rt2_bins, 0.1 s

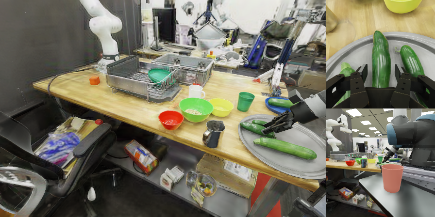R 426 -97 42, 49 36 -80, 43 -89 -13, 49. Camera 181 519 454, 74 -39 -54, -46 -89 2

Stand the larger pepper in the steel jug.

0 128 128 128 128 128 128 121
